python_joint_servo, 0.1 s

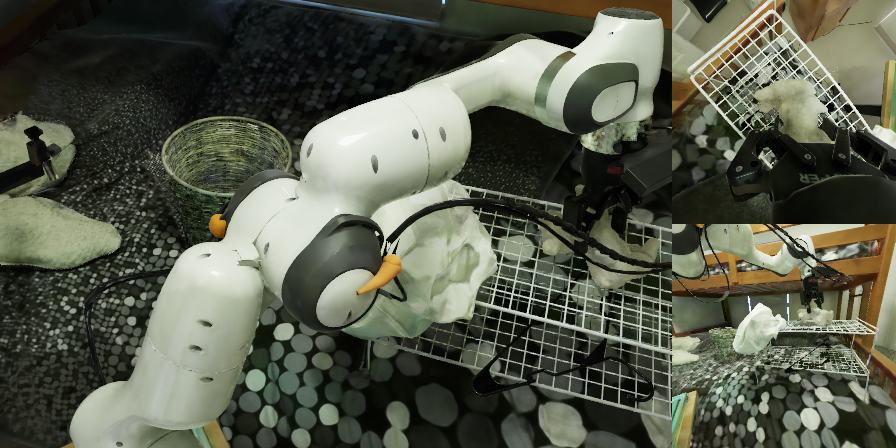R joints 19 30 -22 -64 -4 94 -91, -14 -706 438, -27 0 -96, -1 100 0, 76. Camera -340 -49 1144, 58 -34 -74, -50 -87 0
arm.servo_j([0.335, 0.530, -0.387, -1.121, -0.070, 1.642, -1.582])
arm.gripper.move(0.076)

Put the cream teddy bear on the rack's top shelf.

arm.servo_j([0.328, 0.516, -0.382, -1.135, -0.065, 1.645, -1.604])
arm.gripper.move(0.088)
